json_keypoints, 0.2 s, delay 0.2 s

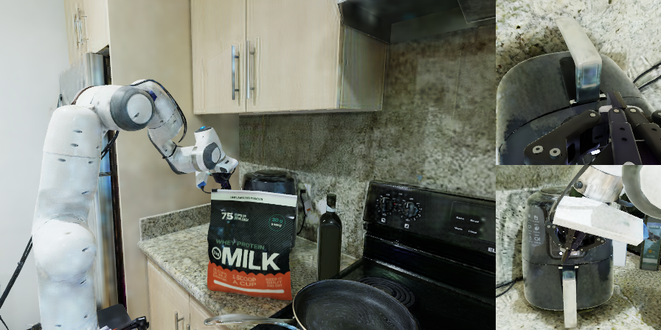R 639 256 214, 43 12 -89, 44 83 32, 0. Camera -47 -737 546, 61 78 -15, 79 -62 0
{"arm": {"points": [586.7, 242.3, 321.0, 634.5, 247.8, 210.6, 643.4, 264.5, 217.1]}}

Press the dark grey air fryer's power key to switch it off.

{"arm": {"points": [599.9, 242.0, 315.5, 647.8, 247.2, 205.2, 656.7, 263.9, 211.7]}}
